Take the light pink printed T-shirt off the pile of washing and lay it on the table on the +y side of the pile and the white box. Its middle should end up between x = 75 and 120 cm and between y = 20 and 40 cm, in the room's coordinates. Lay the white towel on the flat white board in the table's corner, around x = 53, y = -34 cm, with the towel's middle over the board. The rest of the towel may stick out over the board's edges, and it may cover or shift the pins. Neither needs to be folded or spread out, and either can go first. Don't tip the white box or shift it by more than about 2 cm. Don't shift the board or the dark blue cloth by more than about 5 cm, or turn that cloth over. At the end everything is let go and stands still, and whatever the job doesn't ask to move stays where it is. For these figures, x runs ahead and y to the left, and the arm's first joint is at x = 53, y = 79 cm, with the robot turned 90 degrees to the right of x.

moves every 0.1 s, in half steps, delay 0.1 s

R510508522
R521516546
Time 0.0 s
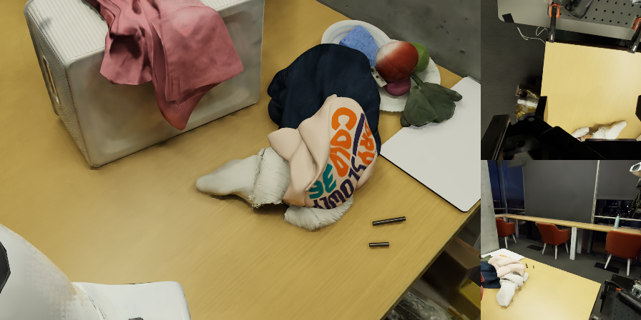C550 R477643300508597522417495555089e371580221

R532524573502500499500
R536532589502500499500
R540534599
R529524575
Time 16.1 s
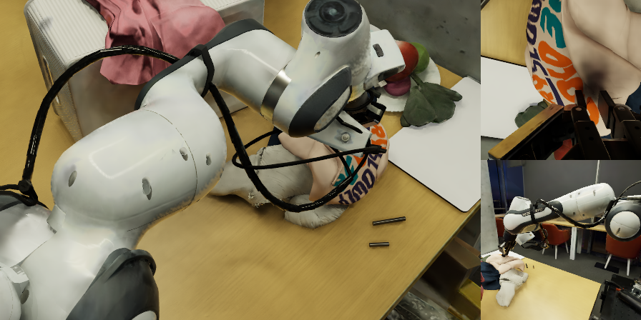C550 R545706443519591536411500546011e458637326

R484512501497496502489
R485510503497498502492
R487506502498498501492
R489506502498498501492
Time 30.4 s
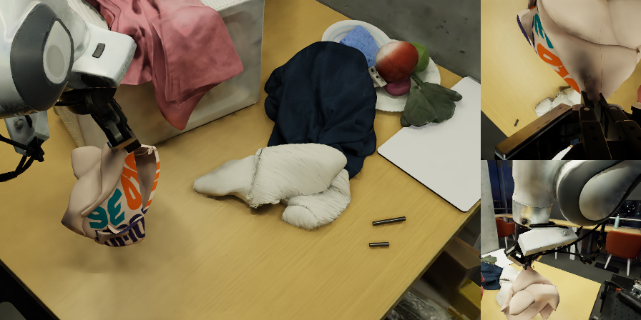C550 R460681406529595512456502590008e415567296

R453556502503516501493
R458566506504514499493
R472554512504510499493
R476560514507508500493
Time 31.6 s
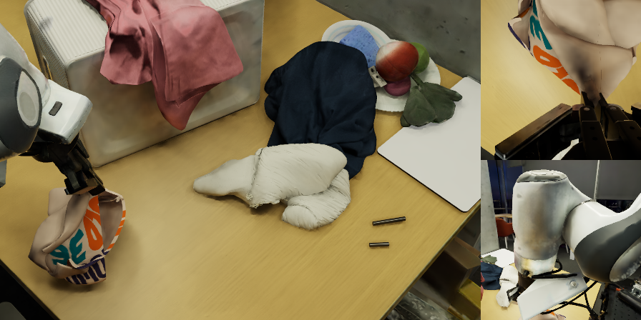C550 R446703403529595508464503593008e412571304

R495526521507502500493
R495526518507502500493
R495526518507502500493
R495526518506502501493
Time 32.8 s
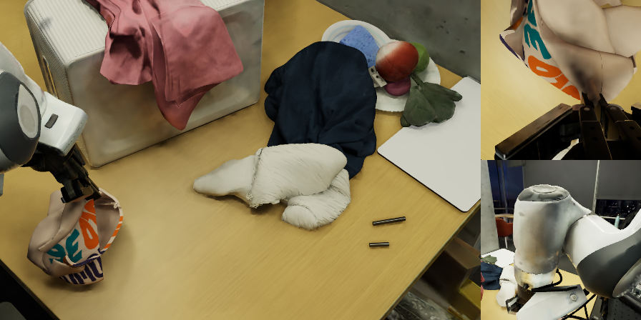C550 R444707404529595510465501594008e411573307

R504508507
R501506504
R498504504
R498504504
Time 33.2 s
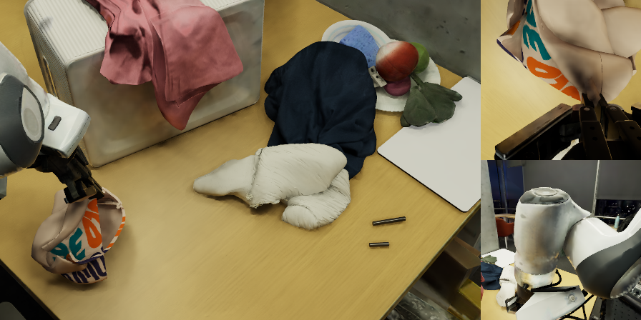C550 R445708405529595511465500594008e411573308

R497504502
hold
hold
hold
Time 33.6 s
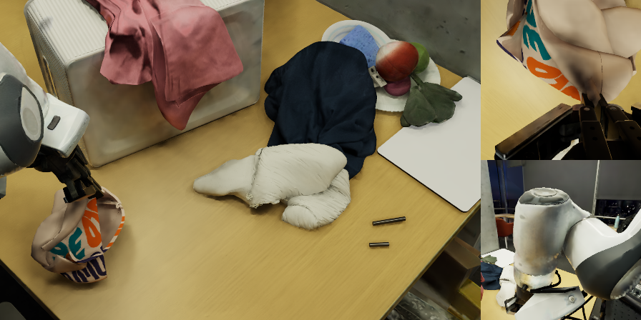C550 R445708405529595511465500594008e411574308

hold
hold
hold
hold
R499500498498500501540
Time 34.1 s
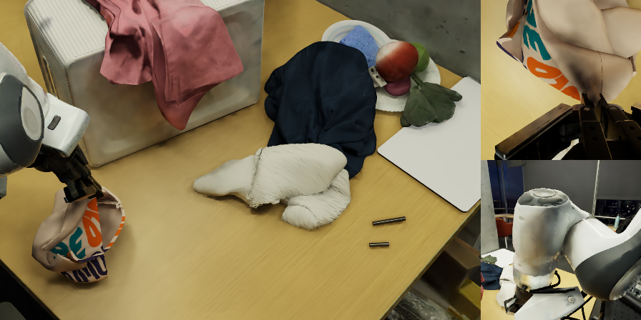C550 R445708405529595511465500594008e411574308

R499500498498500501540
R499500498498500501540
R500494500500500500540
R501490502500500500540
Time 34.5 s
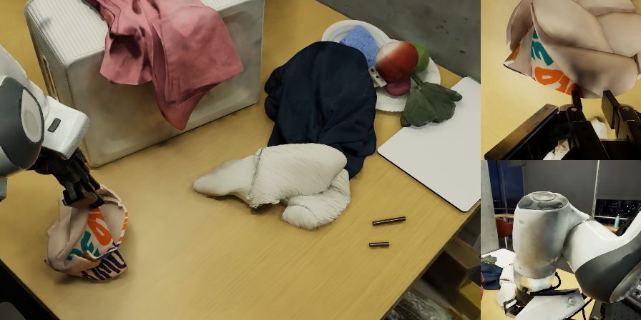C550 R444709405529595510465500594032e410574309

R501490502500500500540
R501490502500500500531
R503492501500500500523
R503492501500502500514
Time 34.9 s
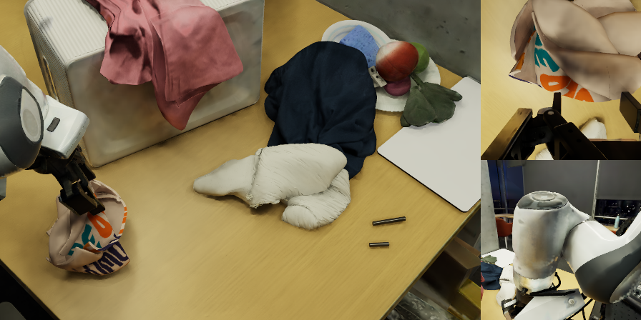C550 R444709405529595511465500594067e410574309

R504492499500502500505
R503492498
R502494496
R502496496
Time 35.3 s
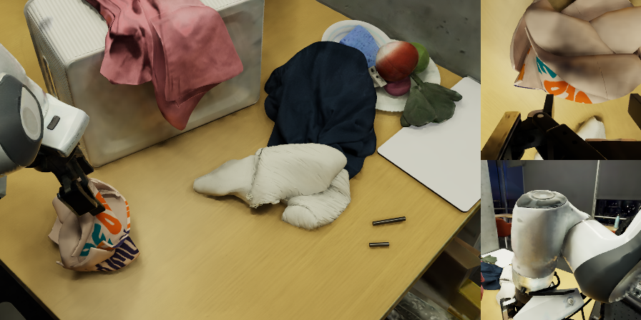C550 R444709406529595511465500594077e410574309

R502496496
R502496496
R501496497
hold
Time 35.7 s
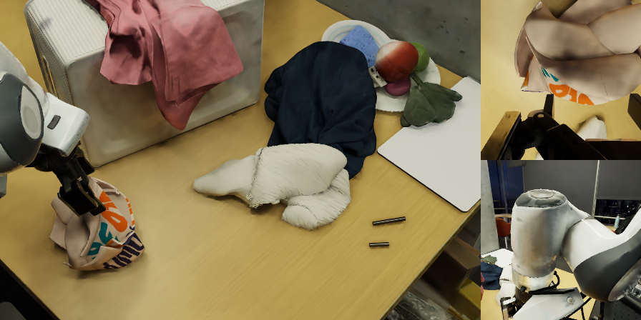C550 R445708405530595510466500594077e410574309

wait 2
R498502497
R498502497
R498502497
R498502497
R498502497
R498502497
hold
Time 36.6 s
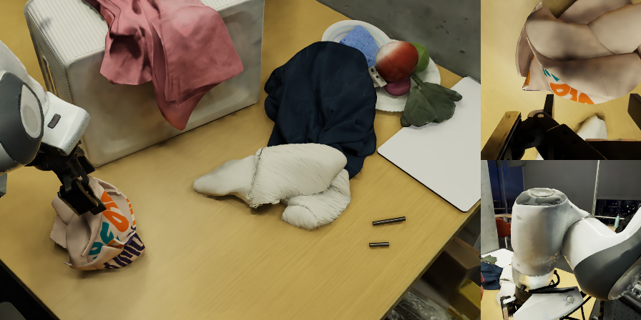C550 R445708405530595510466500594077e411574308

hold
R499476498
R499452498
R501414502
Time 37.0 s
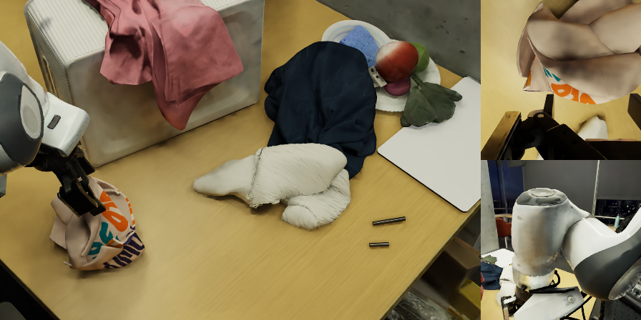C550 R445708405530595510466500594077e411573307

R504384502
R528400520502500496500
R552426538502502492500
R563460547502502492500
